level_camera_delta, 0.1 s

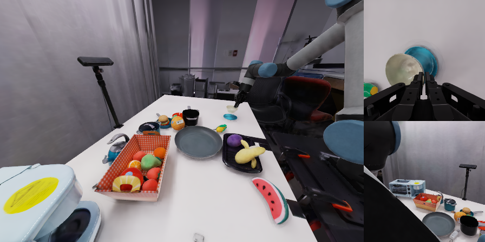R 404 333 801, -28 95 -14, 84 32 43, 5. Camera 427, 0 50 86, 100 0 0

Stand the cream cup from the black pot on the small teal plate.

R499545498500500500496
